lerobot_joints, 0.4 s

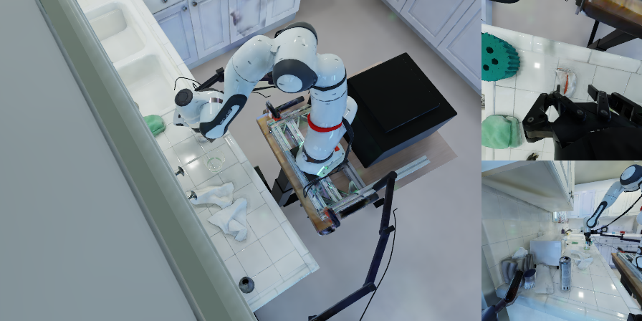R joints -62 19 22 -134 -20 144 -39, 370 -314 43, -15 -1 -99, -26 97 3, 71. Camera 523 327 1351, -17 -33 -93, -89 46 0
{"j1.pos": -62.0, "j2.pos": 18.7, "j3.pos": 22.3, "j4.pos": -133.8, "j5.pos": -20.4, "j6.pos": 144.2, "j7.pos": -38.6, "grip.pos": 81}

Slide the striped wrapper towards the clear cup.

{"j1.pos": -59.7, "j2.pos": 23.2, "j3.pos": 19.3, "j4.pos": -132.6, "j5.pos": -25.0, "j6.pos": 148.2, "j7.pos": -34.3, "grip.pos": 80}
